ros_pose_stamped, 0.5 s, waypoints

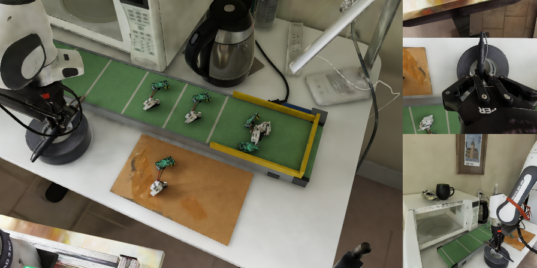R 338 42 68, -17 3 -98, 19 98 0, 20. Camera -52 -413 818, 51 12 -85, 23 -97 0
pose: {position: {x: 0.3384, y: 0.0421, z: 0.0676}, orientation: {x: -0.097, y: -0.991, z: -0.008, w: 0.087}}
gripper: {position: 0.0195}

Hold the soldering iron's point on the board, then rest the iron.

pose: {position: {x: 0.2702, y: -0.1118, z: 0.1231}, orientation: {x: -0.287, y: -0.909, z: -0.106, w: 0.285}}
gripper: {position: 0.0001}
